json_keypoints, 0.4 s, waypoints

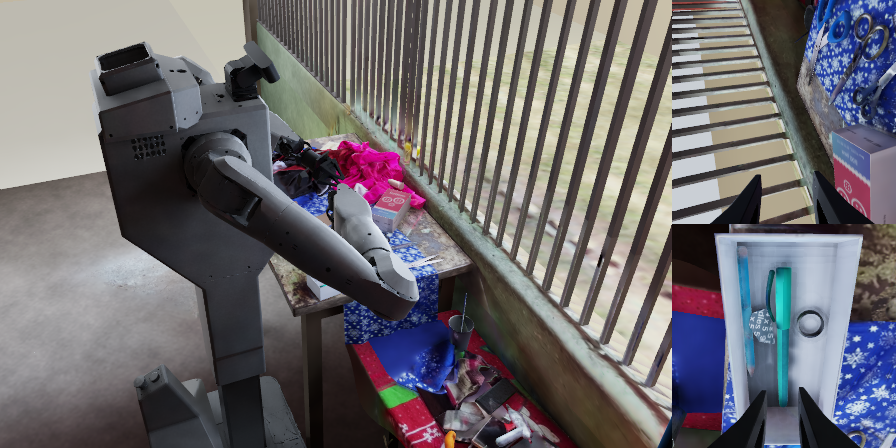R 337 -48 285, -2 1 -100, -14 99 2, 19. L 448 223 381, 51 -79 -34, -12 32 -94, 31. Camera -240 -1430 1437, 31 76 -56, 93 -38 0
{"right": {"points": [340.2, -49.1, 405.0, 340.3, -67.2, 284.7, 334.7, -28.1, 285.3]}, "left": {"points": [386.9, 318.2, 421.4, 445.3, 231.6, 357.1, 451.2, 215.1, 404.8]}}

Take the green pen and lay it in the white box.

{"right": {"points": [354.5, -49.8, 436.3, 356.9, -68.1, 316.0, 351.4, -28.3, 316.6]}, "left": {"points": [386.9, 318.4, 421.1, 445.3, 231.9, 356.4, 451.3, 215.1, 405.2]}}
